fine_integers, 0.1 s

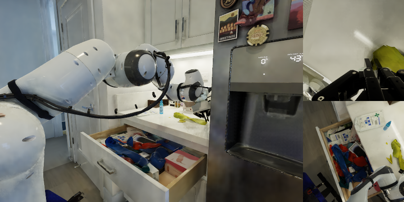R 847 -293 33, 47 -22 -86, -19 92 -34, 9. Camera -112 -374 293, 89 43 -16, 44 -90 0
84713,-29281,3297,-3662,26331,-4010,862

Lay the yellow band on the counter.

85493,-29821,2943,-3897,26189,-3923,0
